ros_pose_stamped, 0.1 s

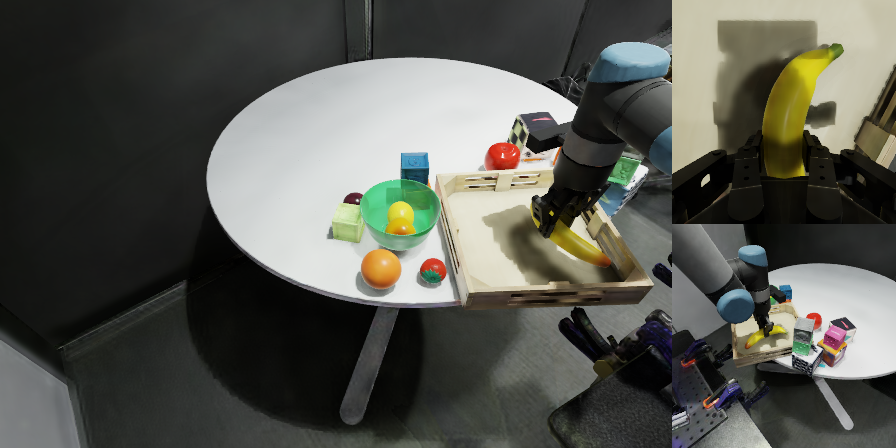R 419 29 64, 0 0 -100, -13 -99 0, 31. Camera 142 553 587, 65 -26 -71, -44 -89 -8
pose: {position: {x: 0.4191, y: 0.0292, z: 0.0638}, orientation: {x: -0.998, y: 0.064, z: 0.001, w: 0.000}}
gripper: {position: 0.0313}

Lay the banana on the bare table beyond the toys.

pose: {position: {x: 0.4907, y: 0.0337, z: 0.1270}, orientation: {x: -0.996, y: 0.090, z: 0.001, w: 0.001}}
gripper: {position: 0.0000}
